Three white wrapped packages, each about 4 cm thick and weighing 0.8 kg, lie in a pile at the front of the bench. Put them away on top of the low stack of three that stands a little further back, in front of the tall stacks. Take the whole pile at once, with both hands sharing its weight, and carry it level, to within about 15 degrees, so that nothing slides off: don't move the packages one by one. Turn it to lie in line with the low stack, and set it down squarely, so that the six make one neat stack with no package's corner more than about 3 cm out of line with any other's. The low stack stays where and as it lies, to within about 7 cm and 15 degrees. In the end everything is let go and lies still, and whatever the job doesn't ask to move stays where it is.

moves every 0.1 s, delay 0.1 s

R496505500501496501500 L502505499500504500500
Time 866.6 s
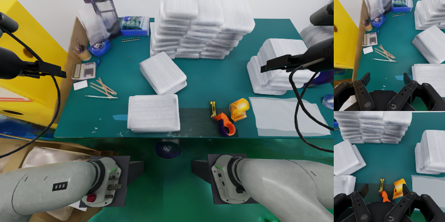C568 R596583324498588547600501502088e586536174 L398585317497589545600501504088e422537169

R492510499501492501500 L504509499501507499500
R484518498502487503500 L508517498502513498489
R480521498503483503500 L510521498502517498489
R478523498503482503500 L511523497502518497484
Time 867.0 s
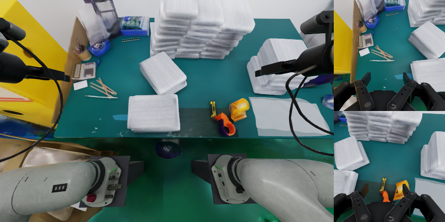C568 R592588323490587547599503516088e591537173 L400589317504589546599501490081e418538168

R479524498503482503500 L509522498502517497493
R480523498503482503500 L509522498502517498486
R480523498503482504500 L510522498502517498493
R479522497503482504500 L510521498502517498487
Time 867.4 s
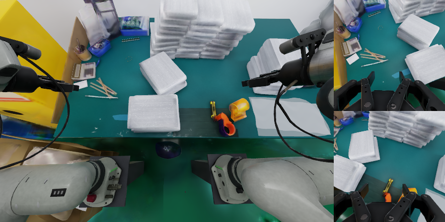C568 R584598322474585546591505542088e601539173 L404599315519587545594498465065e409540167

R479522498503482504500 L509522497502518498493
R479523498503482503500 L509523498502518498485
R480524499503482503500 L509523499502517498490
R480524499503482503500 L509522499502517498485
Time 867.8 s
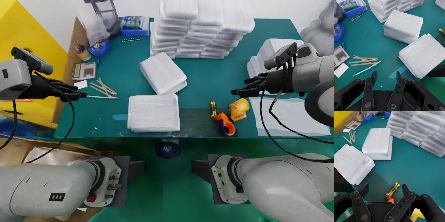C568 R575608321459582540576507565088e612539177 L409608314532585541581497442051e400540168

R481523499503482503500 L509522498502517498492
R480523499503482503500 L509522498502517498486
R481523499502482503500 L509523498502517498493
R481524499502482503500 L509523498502517498487
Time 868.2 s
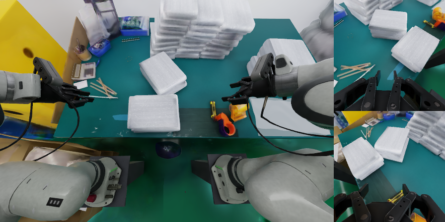C568 R565618319445578529553506584088e624536188 L413618313545583532562497421032e390537174

R481523500503483503500 L508522499502518498493
R481523500503483503500 L508521499501517498488
R481524498503482503500 L508522499501517498493
R481524499502482503500 L508522499502517498487
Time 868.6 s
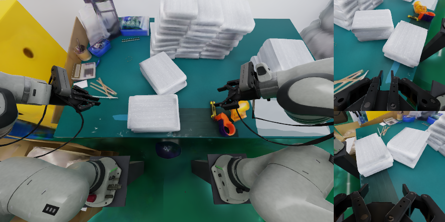C568 R558627318437575518533505594088e632533201 L417626311553582523542497409021e381534182

R483522500502484503500 L507521499502516498492
R489514501501490502500 L504513500501510499495
R492510501501492501500 L503510500500508499493
R493510499502491501500 L502510499501508499493
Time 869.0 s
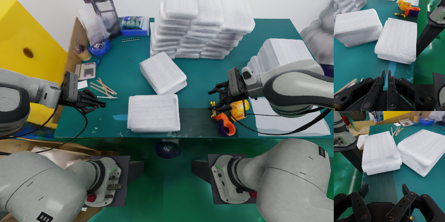C568 R552634317432573507513503599088e639531217 L420633311558580513524499403010e374531192

R491513499501491501500 L503512498500508499494
R493510502501494501500 L502509501501506500500
R495507501501495501500 L502507501501505500500e491501511
R496506499501496501500 L501506500500504500500
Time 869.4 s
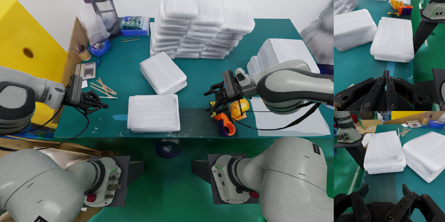C568 R549638317430572501502501600088e641531225 L421637310560579508514500401003e371530198

R496506500500496501500 L501506500500504500490
R495507500500495500500 L501505500500505500497
R496507500500495500500 L501506499500505499497
R497505500500497500500 L501504500500503499500
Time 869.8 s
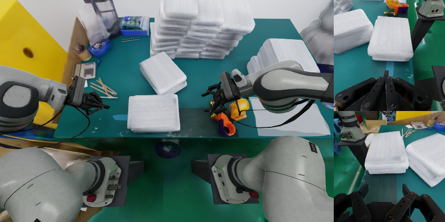C568 R547640316429571497496501600088e642532230 L422639310561579505508500400000e368530201

R500502500
hold
hold
hold
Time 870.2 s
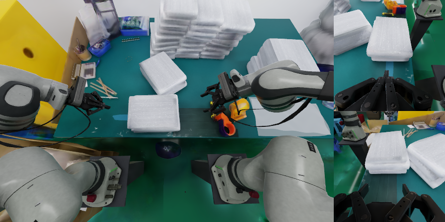C568 R546641316429571496494500600088e642532233 L422640310562579504506500400000e367530203

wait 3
R495508499 L504507500
R490516498500500498500 L508514499500500501500
R483524498 L515522499
R481527498501500497500 L517524499500500502500
R481527499501500498500 L517525500
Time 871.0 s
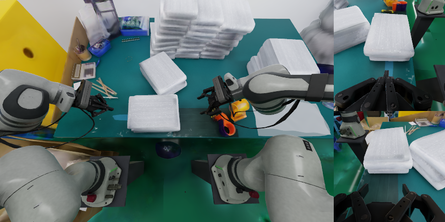C568 R541649315431572495494500600088e640531242 L427647309560580503506500400000e367528210

R482528499500501497500 L516525500
R482527499 L516525501500500500500
R482528500500500497500 L516525501500500501500
R481527501 L517525502
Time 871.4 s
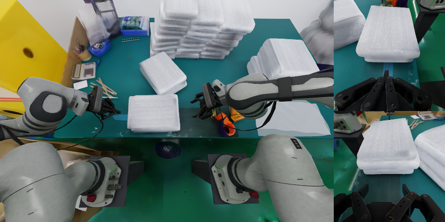C568 R534660314434575496494500600088e636532259 L433657309559581503506500400000e365526224

R482528501500500497500 L517526502500500501500
R482527500 L516525501
R483524500501501498500 L513522501500500501500
R488517501 L509515501
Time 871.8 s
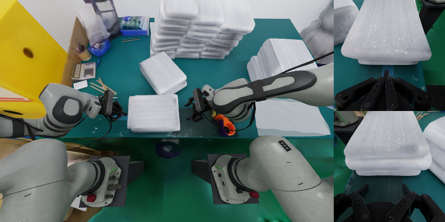C568 R528669314436577496494500600088e631535273 L438666309558581503505500400000e364527238

R491513501 L507512501
R492511501 L507511501
R492512500 L508511501
R492510499 L508508501
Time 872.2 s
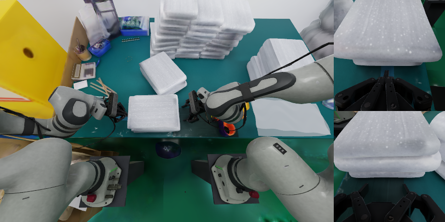C568 R524674314437577497494500600088e628539281 L441671310557582503505500400000e364529247

R494508500 L505506500
R497504501 L504504500
R497505500 L505504500
R496506500 L505505501
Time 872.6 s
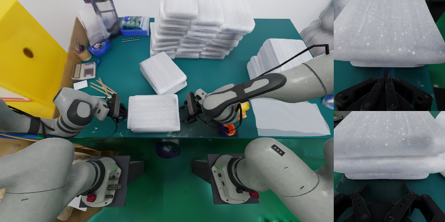C568 R522677314437578497494500600088e626542285 L442673310557582503505500400000e364531252

R494507500 L506506500
R494506500 L505505500
R497503500 L504502500
L502500500
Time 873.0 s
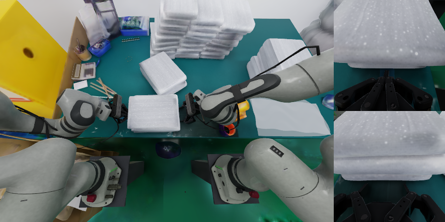C568 R521679313437578497494500600088e625544288 L444675310557582503505500400000e363532255

L502499500
L502500499
L502500499
L502500500
hold
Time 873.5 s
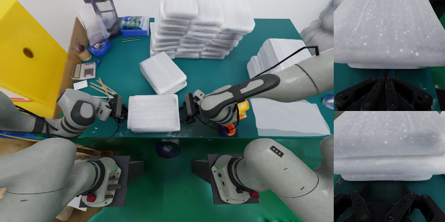C568 R521679313437577497495500600088e625544288 L444675310558582503506500400000e363532255

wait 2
R500502500
R500503500
R500504500
R500504500
R500504500
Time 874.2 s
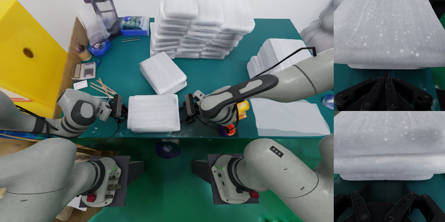C568 R521680313437577497495500600088e625545289 L444675310558582503506500400000e363532255

R500500500
hold
R500499500
R501498500
R501497500
R501497499
R501498499
R501499499
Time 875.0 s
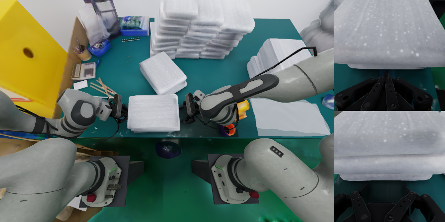C568 R521679314436577497495500600089e626545289 L444675310558582503506500400000e363532255

hold
hold
hold
hold
hold
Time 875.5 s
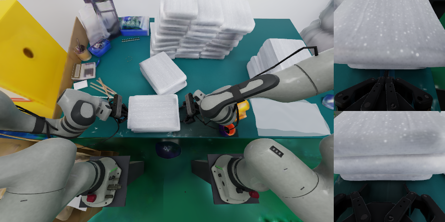C568 R521679314437577497495500600089e625544288 L444675310558582503506500400000e363533256

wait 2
R499499499 L500501500
R499497499500500499500 L500503500
R495498499 L505503500
R492499499 L509502501
R489502499 L511502501
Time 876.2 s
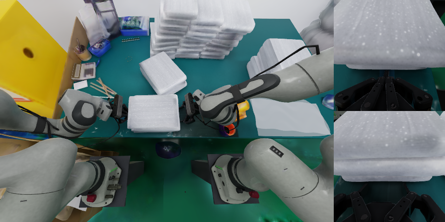C568 R520678313437578497494500600089e624543288 L445676310558581503505500400000e363533257

R489503501 L509502501
R490502501 L510500500
R488499501 L512497500
R486493501 L514492500
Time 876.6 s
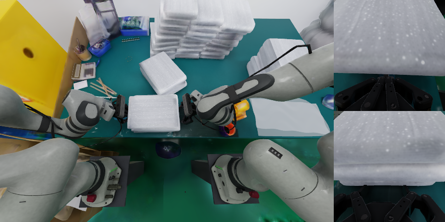C568 R518679313438578497494500600089e621543290 L447677310557582503506500400000e364534260

R484488500 L516488500
R484482500 L516482500
R484477499 L516479497
R483471498499499503500 L515473496
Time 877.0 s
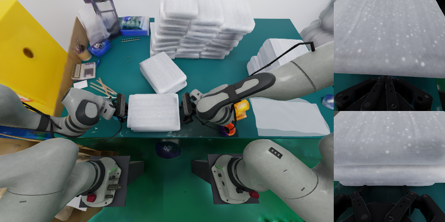C568 R518677313439579497495500600089e620540288 L447674311556583504507500400000e366531258

R483467499499499503500 L515469496
R483475499 L515477497
R483486499 L515488496
R484494499 L516496497
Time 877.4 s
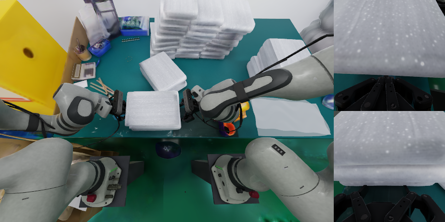C568 R518669313439579496495501600089e621535281 L447667311556583504506500400000e367527249

R483493500 L515495498
R483492500501500503500 L515494498
R483492500501499503500 L515494498
R483492500500499503500 L515494498
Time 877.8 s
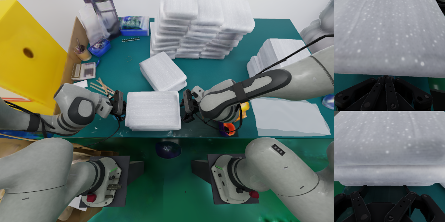C568 R518670313440580497495501600089e621535282 L448668311556583504506500400000e367527250

R483492501500499503500 L515494498
R483492500500499503500 L515494498
R483492500500500503500 L515494498
R483492500500500503500 L515494498
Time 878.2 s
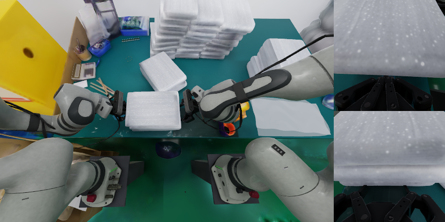C568 R518670313440580496495501600089e621534281 L448668311556583504506500400000e367527249

R483484500500500503500 L515485498
R483475500500500503500 L515477498
R483463500 L515465498
R483457500 L515461497
R483455500 L515458498
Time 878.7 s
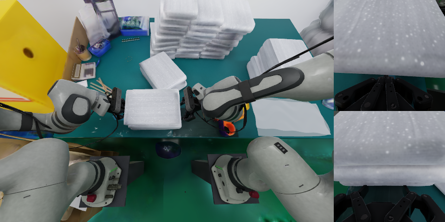C568 R518662313440580497496501600089e622530275 L447660312556583504506500400000e368525240

R484455500500500503500 L516457498500501498500
R484455500500501503500 L516457499
R484454501501501503500 L516458501501502498500
R484457504501503503500 L516462506501503498500
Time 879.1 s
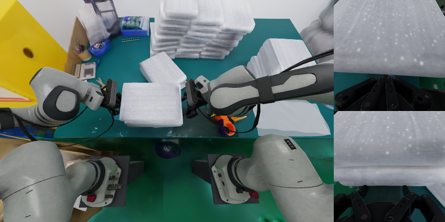C568 R518649313440580497497501600089e625524261 L448646313556583504506501400000e368524225

R484460506500504504500 L517466511502504498500
R485472510500507504500 L518479521503506498500
R487481514501508504500 L520489528503507497500
R487487516502509503500 L521496532503508496500
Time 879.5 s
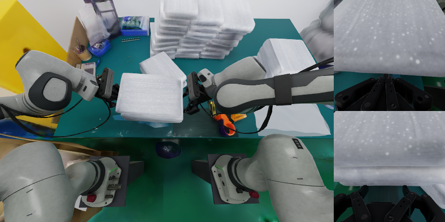C568 R518641316440580501504501600089e626522252 L448637320556583505500506400000e367525223

R487488517502510503500 L522495532504508496500
R486487516501510503500 L521493531504508496500
R485486516501509503500 L521494529504508496500
R486486518502509503500 L522494529503508496500
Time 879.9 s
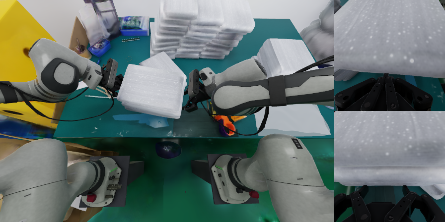C568 R519641321441580510517501598089e623521253 L450637335558581504490512401000e367525239

R486486519502510503500 L522494530503508496500
R486487519502510503500 L523494529503508495500
R487487520502510503500 L523494529503508495500e494517534
R487487521502509503500 L524493528503508495500
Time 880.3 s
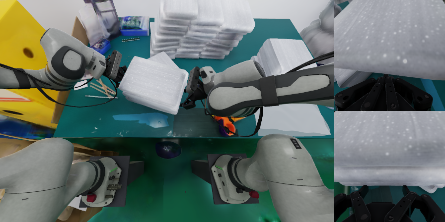C568 R519641325443580518531501595089e619519254 L453637349561579504481519404000e367528253

R486486522502509503500 L523493528503509496500
R486486523502510503500 L523493528503509496500
R486487523502510503500 L524493528503509495500
R486487524503510503500 L524494527502509495500
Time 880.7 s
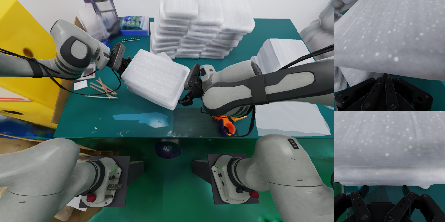C568 R519641331446580525543501590089e614518257 L456637363563577502472526408000e366535265

R486486525503510503500 L524494527502509495500
R485485526503510503500 L524493527503509496500
R486485526503510502500 L524492526503509495500
R485486527503510502500 L524492525502509495500e503527527
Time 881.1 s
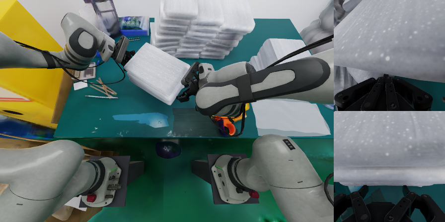C568 R518641336450580532555501584089e607516260 L460637376567575500463533413000e367544277

R485486527503511503500 L524492525502509495500
R485486528503511503500 L524492525502509495500
R486485529503510503500 L524491524502510495500
R486485530503510502500 L524490523502510495500
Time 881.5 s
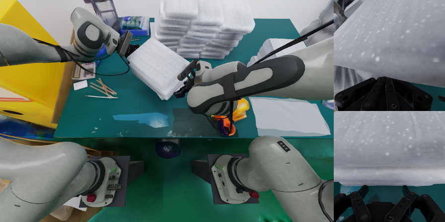C568 R516641343456580540567501574089e597515263 L466638391570571496455540420000e370556289

R485485531503511502500 L524490524501510494500
R486487531504511502500 L525491523501510494500
R486488531504510502500 L524492520501510495500
R488487526504507502500 L519491509500507496500
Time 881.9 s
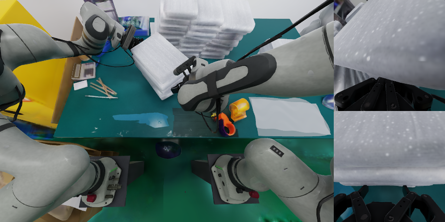C568 R514642349461581545576501565089e589514264 L470639403573568492450546427000e377566298

R489489524504505502500 L517492505499506496500
R489491522504505502500e489504510 L516493502500506496500
R489491523504506503500 L517494504499506496500
R491492522503504502500 L516496501499505497500e513515509
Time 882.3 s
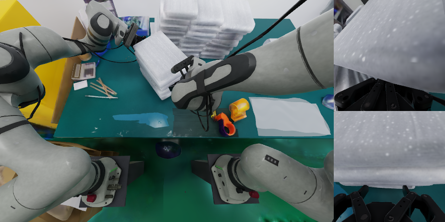C568 R513643352465581548581500559089e583515266 L473640410574567490447549431000e383573304

R491494521504502502500 L512495497499505497500
R490493518504502502500 L510494493498504497500
R491493516504501502500 L510493491498503497500
R493492515503501502500 L511493490498503498500
